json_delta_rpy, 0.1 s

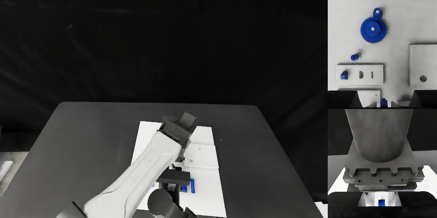R 353 -24 75, 96 -13 -24, -13 -99 0, 10. L 372 -27 83, 29 -3 -96, -11 -99 0, 25. Camera 187 33 632, 63 -6 -77, -5 -100 4

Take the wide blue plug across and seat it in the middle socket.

{"right": {"grip": 0.00}, "left": {"position": {"x": 0.1, "y": 0.4, "z": -0.4}, "rotation": {"roll": 0.1, "pitch": 0.0, "yaw": -0.2}, "grip": 0.00}}
